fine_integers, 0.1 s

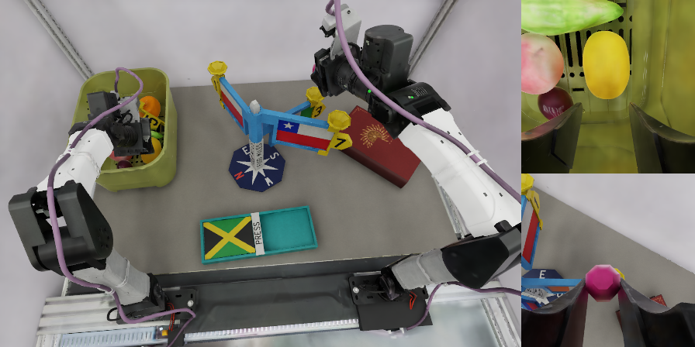R 449 -138 358, 86 38 -33, 45 -88 16, 34. L 426 360 115, 53 1 -85, 2 -100 0, 54. Camera -33 32 816, 45 -3 -89, -7 -100 -1
44875,-13849,35794,-23418,-7165,-17324,3371,42626,36034,11488,-30137,-229,-8677,5385

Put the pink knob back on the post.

44509,-10376,37659,-23126,-6184,-17475,0,42624,36033,11487,-30124,-218,-8704,5438
